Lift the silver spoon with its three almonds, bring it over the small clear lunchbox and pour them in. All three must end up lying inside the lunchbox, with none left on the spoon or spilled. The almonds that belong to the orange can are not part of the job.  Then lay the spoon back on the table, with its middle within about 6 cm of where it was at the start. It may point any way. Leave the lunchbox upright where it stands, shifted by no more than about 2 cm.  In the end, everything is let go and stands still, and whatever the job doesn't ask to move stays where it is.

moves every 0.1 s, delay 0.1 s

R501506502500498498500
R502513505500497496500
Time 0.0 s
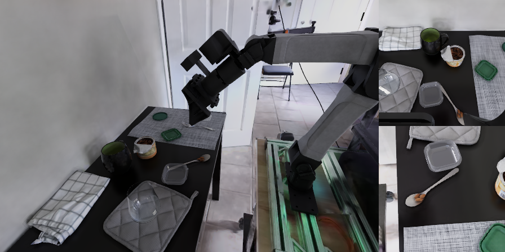C533 R497574382429567522529499596073

R504531511500492490494
R507550516500487484494
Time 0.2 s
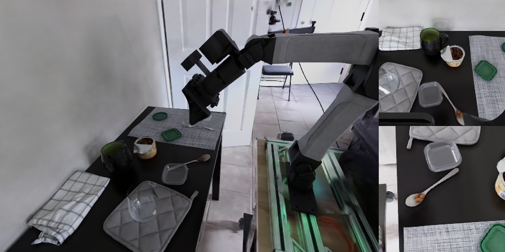C533 R498574383429567521528498596070

R509572518499481476479
R512588517498475469485
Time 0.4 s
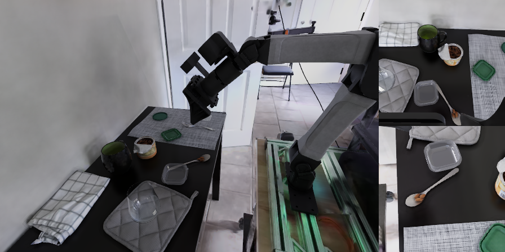C533 R498580388434572519522495597058

R514590513498470465475
R518586510498467463493
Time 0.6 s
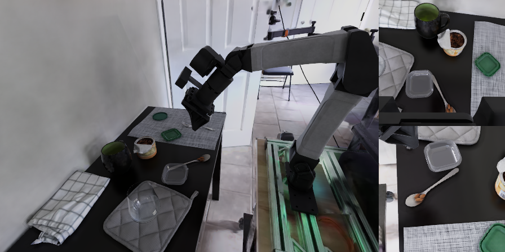C533 R498593392444582512510493599043

R520571504497467463489
R518555502497468465507
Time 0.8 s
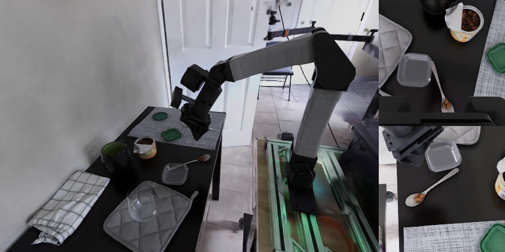C533 R499607393459591504494493600034

R516534500498475473500
R517524497498480478500
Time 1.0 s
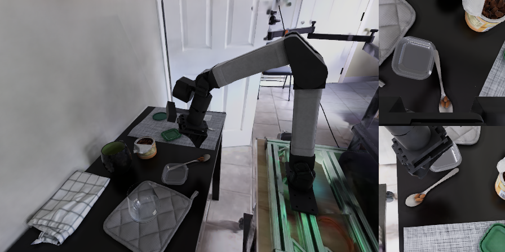C533 R498611395468595500484494598031

R520515495498487483500
R518511493498491487500
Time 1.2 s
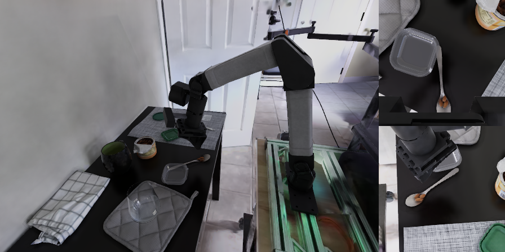C533 R499613396475597497474496597031

R516510493498494489500
R514509493498496490500
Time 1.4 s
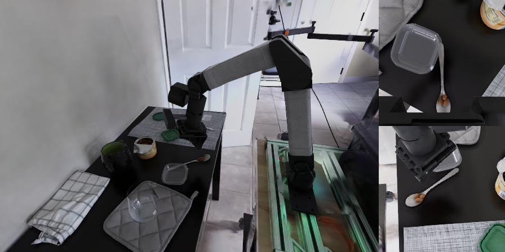C533 R500614395476597497472496596031

R513509493498497491500
R512510493498497491500
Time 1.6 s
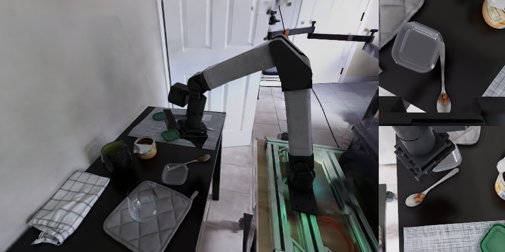C533 R500613395478597497471497596031

R511509494498498493500
R508506496499499495500
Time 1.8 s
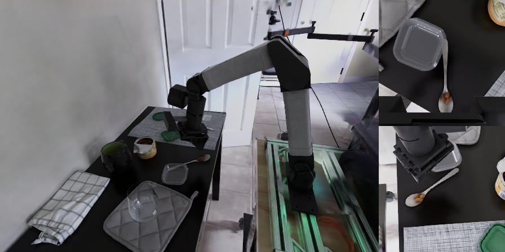C533 R502615394482598495470499595031

R505503499
R503501500
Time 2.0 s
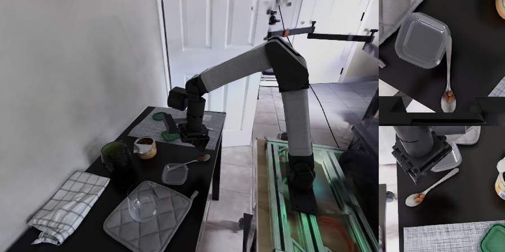C533 R502615394483598495469500595031

R501502499
hold
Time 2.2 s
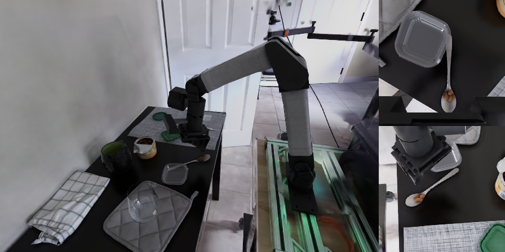C533 R503616394484599495469500595031

hold
hold
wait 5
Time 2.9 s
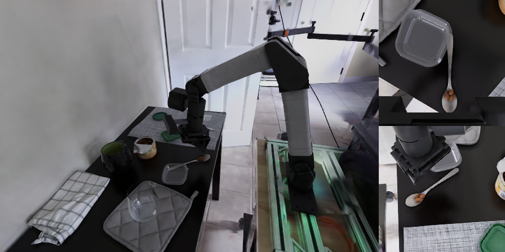C533 R503616394485599495469500595031

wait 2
R493499502
R487500504
R477513506
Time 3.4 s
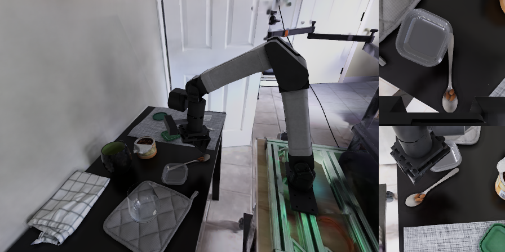C533 R503617393485599495469501595031

R467523509500499502500
R470535509
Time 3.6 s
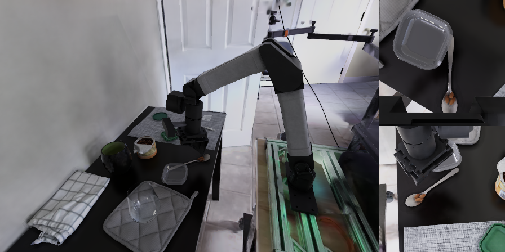C533 R501621394488599493468502595031

R474542508502500504500
R480533508502501505500
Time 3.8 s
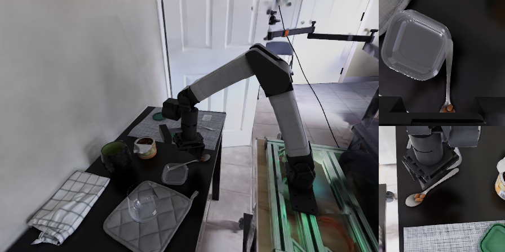C533 R498628395489599493468503595031

R485525506502501505500
R489513505502501505500
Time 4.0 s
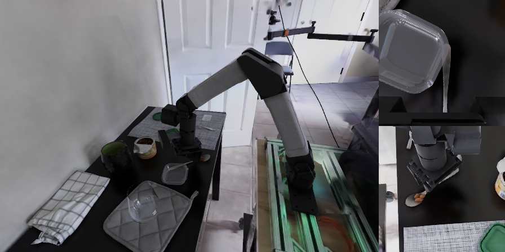C533 R497633395488599493468503595031

R490505504502501505500
R491502504501501504500
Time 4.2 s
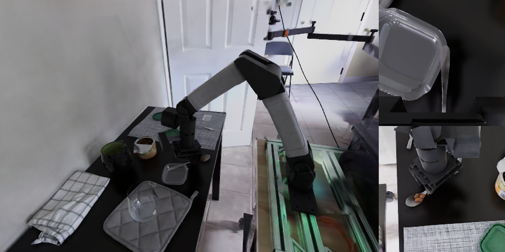C533 R496634395487599494468502595031

R492500503501501503500
R492500503501501503500
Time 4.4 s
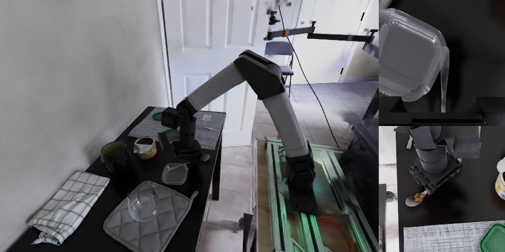C533 R496634395487599494468501595031

R493500503501501503500
R492500503501501503500
R493500503501501503500
R496500502
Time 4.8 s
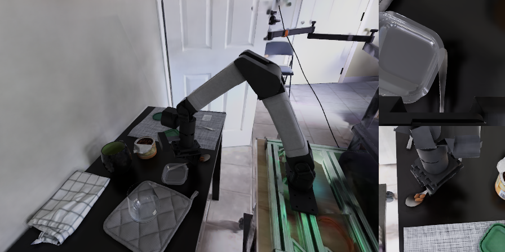C533 R494634396484599495468500595031

hold
R502500499
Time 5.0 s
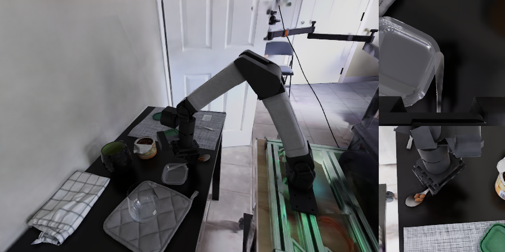C533 R494634396483598495468499595031

R503500499
R503500499
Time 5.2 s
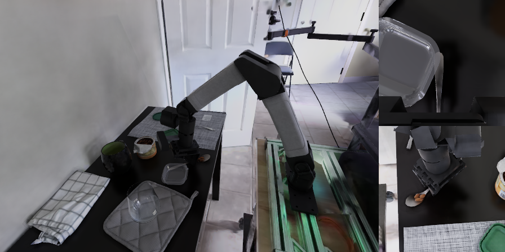C533 R494634396483598495468499595031

R503500499
R503500499
R503500499
R503500499
R503500499
R502500499
R503500499500500499469
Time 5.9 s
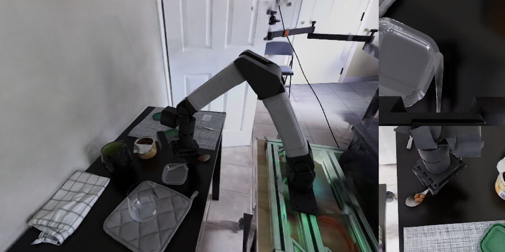C533 R494634396483598495468499595031

R502500499500500499469
R502500499499500499483
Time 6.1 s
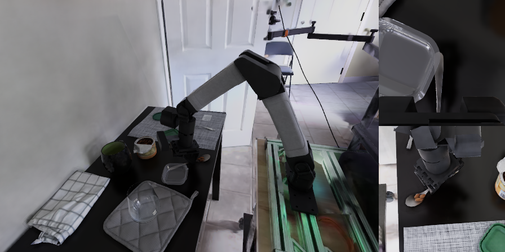C533 R494634396483598495468499595006

R502500499499500499495
R502500499499500499495
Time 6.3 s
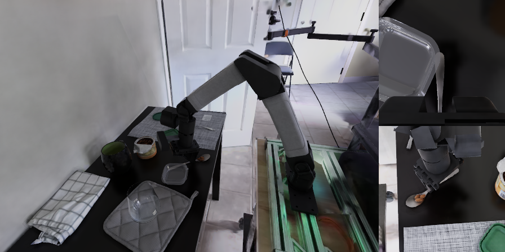C533 R494634396483599495468499595006

R501500500500500499495
R501500504500499499495
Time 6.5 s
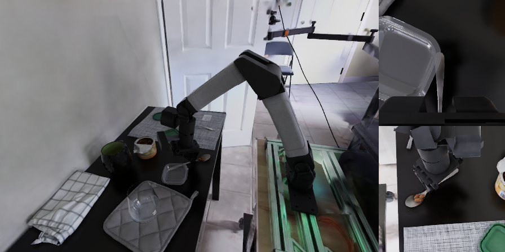C533 R494634396484599495468500595006

R501499508499499498495
R497495512
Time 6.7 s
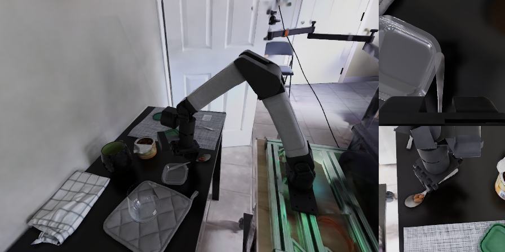C533 R494634396485599495468500595006

R494492515498498500495
R489479514497498508495
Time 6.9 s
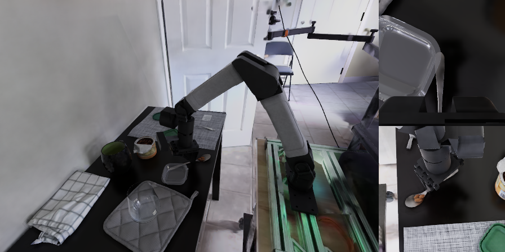C533 R494634397487599494469502595006

R487466511496498516495
R489458504494497522495
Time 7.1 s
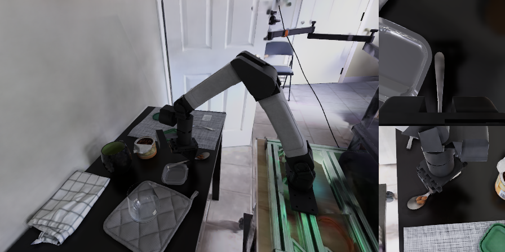C533 R493633398486599493469503595006

R489448500494497527495
R492450501497497524495
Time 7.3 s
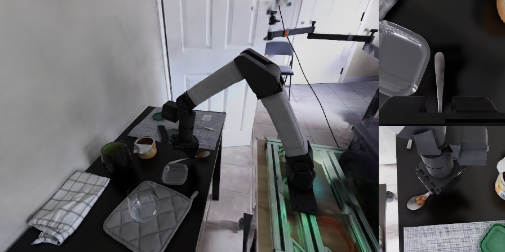C533 R494628398478597488470505595006

R491460504501498518495
R490475504502497513495
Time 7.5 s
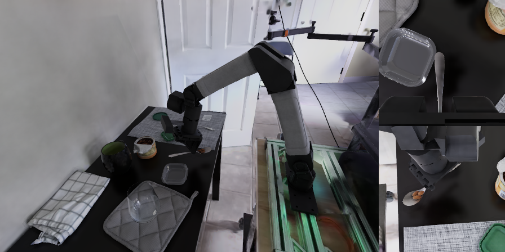C533 R494621398470594487471504596006

R492485503502497509495
R492488503502497508495
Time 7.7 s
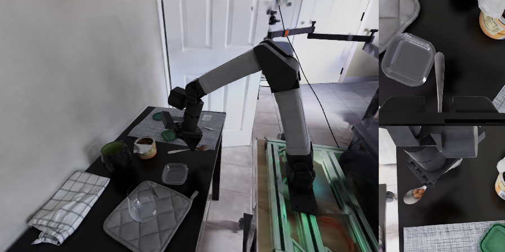C533 R494621398469594487471504595006

R492488504502497509495
R492487504502497509495
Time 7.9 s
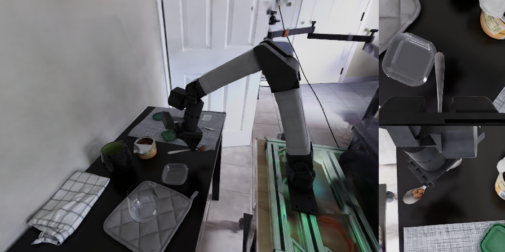C533 R494621398469594486471504595006

R492487505503497508495
R491487506503498508495
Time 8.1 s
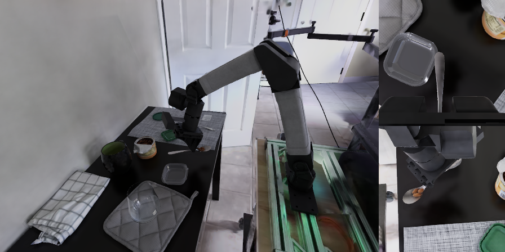C533 R494620398468594486470504595006

R492489506503499507495
R495494504502500504495
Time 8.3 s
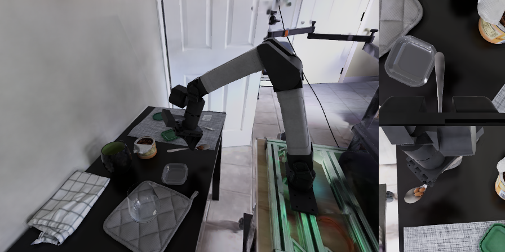C533 R493618398465593487468502595006

R498500501
R501503500
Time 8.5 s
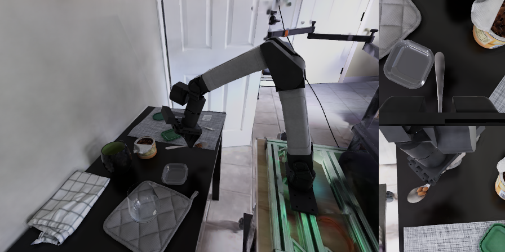C533 R492617399461591488468499595006

R502503499
R502503499
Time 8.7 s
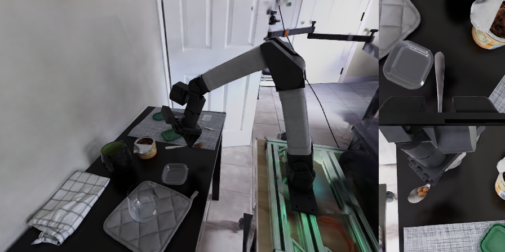C533 R492617399462592488468499595006

R502503499
R501503499
R501502499
R501502499
R501502499
R501502499
R494502497499505500495
R488501495498511500495
R471498488498518503495
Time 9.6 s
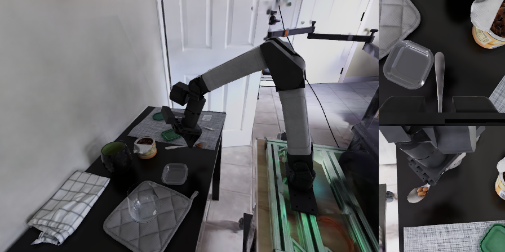C533 R492617399461591488471500596006

R455496481498522505495
R432489474499524511495
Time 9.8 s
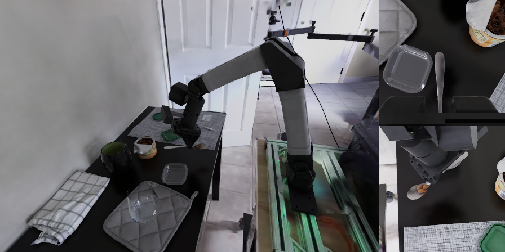C533 R488617396461591490479502598006

R416482472500526516495
R404472474501524527495
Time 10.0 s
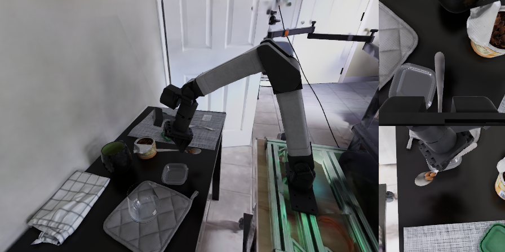C533 R478616390456589494488501599006

R398465475501522537495
R419463480501515545495
